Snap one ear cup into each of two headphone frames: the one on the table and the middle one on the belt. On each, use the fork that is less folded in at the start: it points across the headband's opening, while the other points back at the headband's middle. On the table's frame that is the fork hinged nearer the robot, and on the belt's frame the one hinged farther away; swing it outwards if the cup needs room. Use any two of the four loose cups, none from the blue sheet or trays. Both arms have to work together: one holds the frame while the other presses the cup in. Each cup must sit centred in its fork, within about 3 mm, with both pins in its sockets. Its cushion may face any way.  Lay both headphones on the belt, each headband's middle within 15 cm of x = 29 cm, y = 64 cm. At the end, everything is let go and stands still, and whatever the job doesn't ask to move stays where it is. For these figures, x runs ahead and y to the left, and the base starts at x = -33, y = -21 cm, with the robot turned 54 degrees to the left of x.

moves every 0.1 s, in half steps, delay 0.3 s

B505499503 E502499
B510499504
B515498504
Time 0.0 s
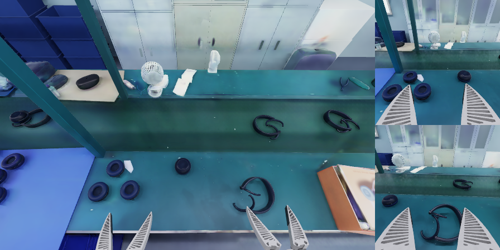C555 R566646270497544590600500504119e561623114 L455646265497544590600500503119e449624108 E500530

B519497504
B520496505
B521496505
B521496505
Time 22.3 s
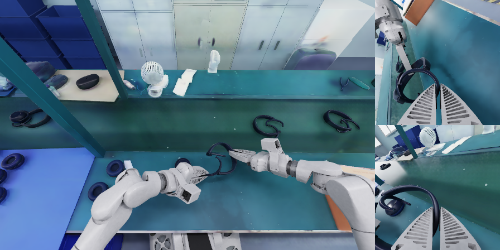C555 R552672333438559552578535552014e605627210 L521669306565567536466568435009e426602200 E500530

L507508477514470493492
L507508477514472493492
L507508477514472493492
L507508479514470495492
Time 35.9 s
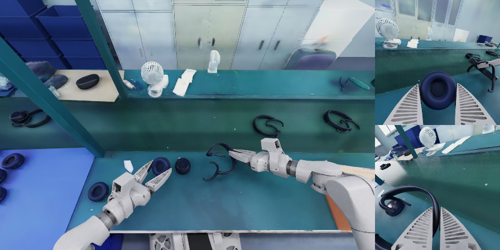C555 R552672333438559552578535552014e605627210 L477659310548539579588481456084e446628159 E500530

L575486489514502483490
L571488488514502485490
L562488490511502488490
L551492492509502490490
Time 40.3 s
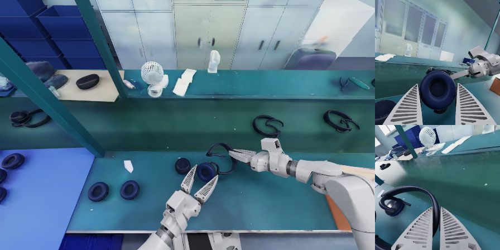C555 R552672333438559552578535552014e605627210 L521658305557512581581475447107e468633150 E500530

hold
L496500501
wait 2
L489498485
L478494470
L468496451
L463496440
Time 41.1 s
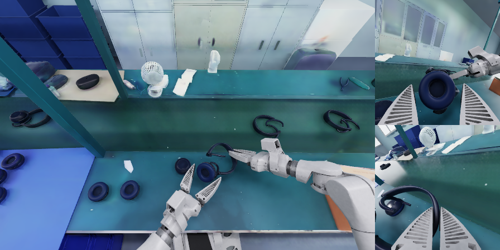C555 R552672333438559552578535552014e605627210 L520658305557512581581475447110e468632149 E500530

L471498448
R476496521501504496490 L480494464501502506500
R455492541501510494490 L479486476503504513500
R453482544503508497490 L479486483505504515500
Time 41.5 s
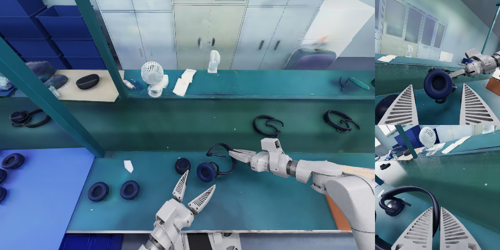C555 R552672333438559552578535552014e604627211 L513656295557512581581475447110e465631141 E500530

R452480548505508497490e460496532 L483486492506504520500
R453486553503510495490e455494535 L484482500507506524500
R454482545503508497490 L485480503505506522500
R454482547503508497490 L486476507507506522500
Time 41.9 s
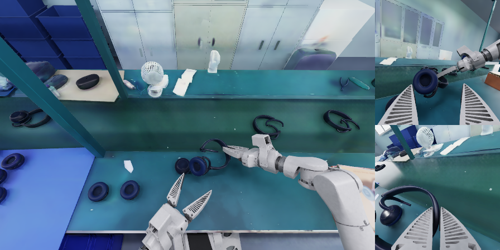C555 R545672339443561555581532548014e597628214 L509653292558514581582483445110e462629138 E500530

R451486552501510494490 L484474508509506525500
R452482546503508497490 L486476507507506522500
R452480546503508497490 L486478507507506522500
R451486552503510495490 L484476508507506524500
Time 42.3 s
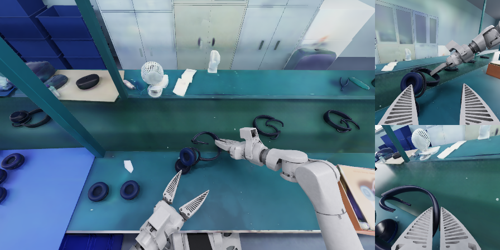C555 R536670348449562559585529543014e588626220 L506649293558520579581499441110e456628139 E500530

R452484546503508497490 L488476507507506522500
R452486548503508497490e458476529 L488474507507506522500
R448490554503510495490e455470533 L486474507507506524500
R454488547505508497490 L488476507507506522500
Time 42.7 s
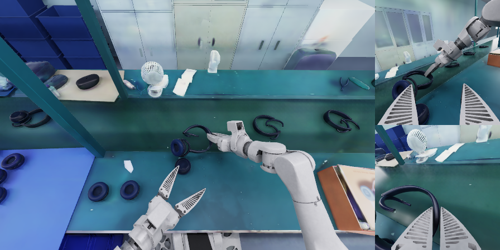C555 R525669357455564563589526537014e575622226 L503643294558526577576516438110e449627143 E500530

R452492546505508497490 L490476508507506522500
R453502553503510495490 L488474507508506527500
R452498546503506497490 L488476505507506522500
R454498547503506497490 L488476505507506522500
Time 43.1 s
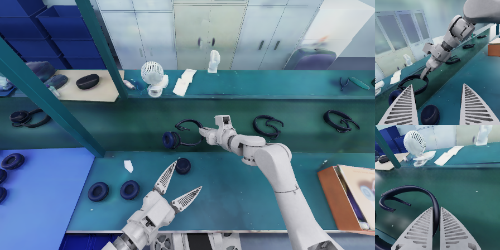C555 R516670366462564567592522532014e566617231 L500639296556531576570530436110e442625146 E500530

R453506551503510495490 L484474508508508527500
R457500543503508497490 L488476507508506520500
R466512531 L486474509509506523500
R481524526503504497490 L486472507508508527500
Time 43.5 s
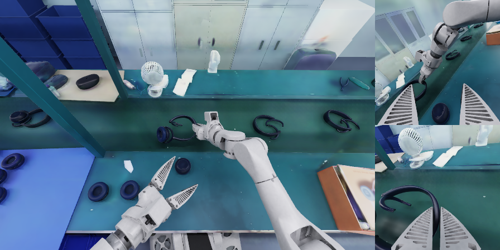C555 R508673374467565569594519527014e559611236 L498635297555536576562543435110e437622150 E500530

R488520518 L488476507505506522500
R493512511 L488476507508504520500
R500514508 L488476507507506522500
R501516506 L490478506508506520500
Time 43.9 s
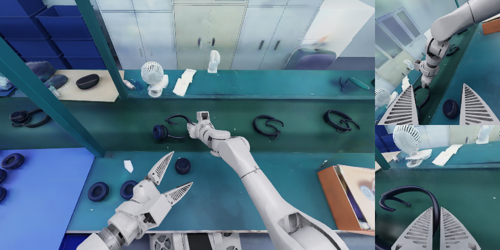C555 R502679379471565570596518524014e552602241 L495629299552541575550556434110e429618155 E500530

R501502506 L490484506505502514500
R499496506 L495488503504502511500
R501496506 L495488505504502511500
R501498506 L493486504504504511500
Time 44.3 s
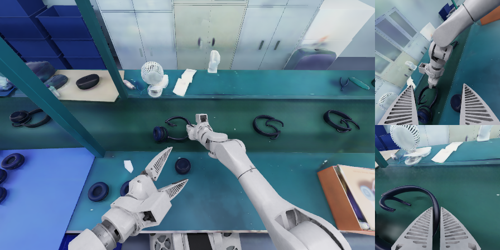C555 R502683379471565570596518524014e551599243 L492625300549544575541565435110e425614159 E500530

R501496506 L493488503504504511500
R501496506 L493486504505502512500
R499496506 L495486503505502512500
R501496506 L500492502503502507500
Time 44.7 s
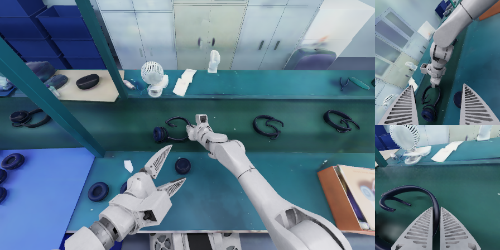C555 R502684379471565570596518524014e551599243 L491623301547547575535568436110e422612161 E500530

R501496504 L500496500
R501496502
R501496502
R501496502
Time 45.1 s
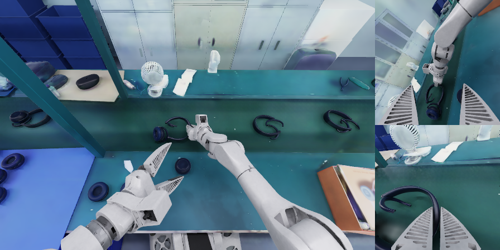C555 R502684379470565570595518524014e551598244 L490622301546547575531571437110e421610162 E500530

R501496502
R501496502
R501496502
R501496502
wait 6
R500500500500500500530 L500500500500500500460
R500500500500500500530 L500500500500500500460
R500502500500500500523 L500500500500500500460
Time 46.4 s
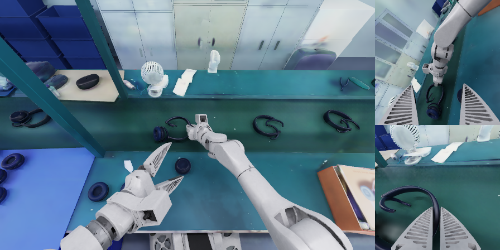C555 R502684380471565571596517524014e550598244 L490621301545547576530571437110e421610163 E500530

L500500500500500500478
L500500500500500500487
hold
hold
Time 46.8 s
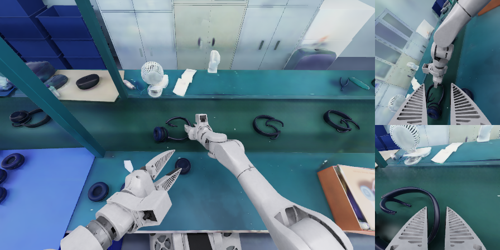C555 R502684380471565571596517524042e550598244 L490621301545547576530571437046e421610163 E500530

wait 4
R502486492
R506474485
R516468469
R520460459
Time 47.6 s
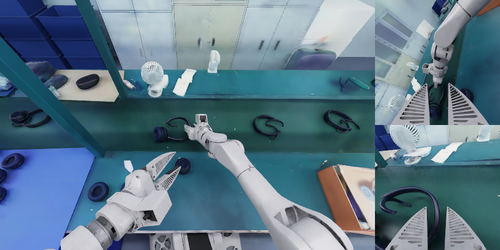C555 R501681381471564571595517524042e551600242 L490621301545547576530571437044e421610163 E500530

R515480471
R536494478498502500500
R560488479500504500500
R555490484
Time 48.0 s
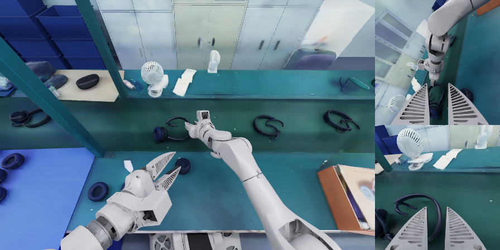C555 R503673376471564571595517525042e554607237 L490621301545547576530571437044e421610163 E500530

R558504489499504498500 Le492492500
R571506494501506496500 Le492492500
R578506494500506498500
R578510492500506498500 L504498499
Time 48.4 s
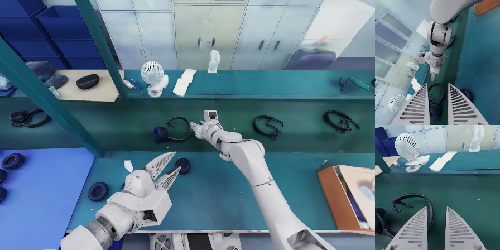C555 R513669374472563573596516523042e558613233 L490622301545547576530572437044e421610163 E500530

R578508494 L504498499
R574508493500504498500
R577506496501506496500
R576506493501506496500
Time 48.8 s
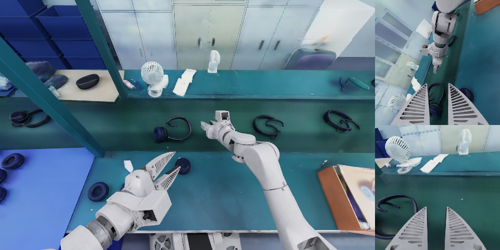C555 R526668374476562575597514520042e563617231 L490622301545547576530571437044e420609163 E500530

R576504493
R576506493500504498500
R579506494500506498500
R574506493500506498500
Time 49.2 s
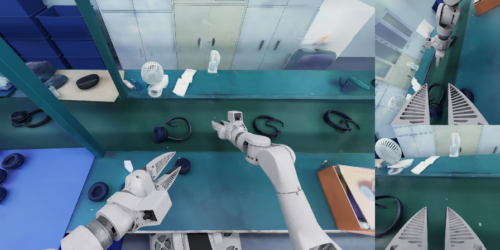C555 R542667374480561577598511517042e571620229 L490622301545547576530571437044e420609163 E500530

R574504493
R576504493500504498500
R577504496501506496500
R573504495501506496500
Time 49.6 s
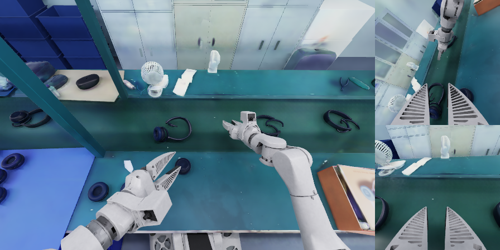C555 R555667374483560578599510514042e576622228 L490622301545547576530571437044e420609163 E500530

R575502495502504499500
R573502495502504499500
R575502495503506497500
R575500495
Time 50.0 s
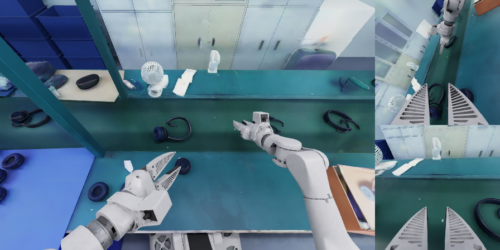C555 R571666375487559580599508511042e583623226 L490622301545547576530571437044e420609163 E500530

R573500495500504498500
R577500498501506496500
R571502496502506499500
R563504494
